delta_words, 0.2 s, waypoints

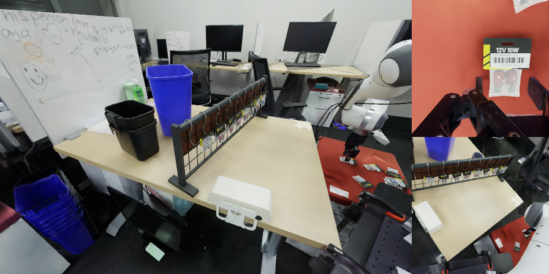R 800 617 733, 0 100 -1, -45 -1 -90, 58. Camera 460, -1 54 84, 100 1 0

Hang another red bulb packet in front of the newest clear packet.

R down 5 away 1 tipaway 0 close 1
